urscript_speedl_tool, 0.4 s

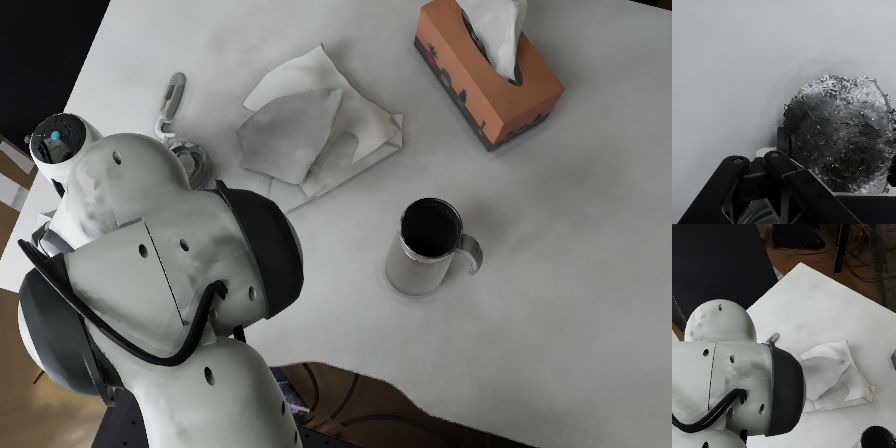R -329 1189 352, 0 100 0, -92 0 40, 60. Camera 1208, 0 96 28, 100 0 0

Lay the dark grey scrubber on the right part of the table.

speedl(in_tool([-0.001, -0.010, -0.121, 0.00, 0.00, 0.00]), a=5)
rq_move(195)
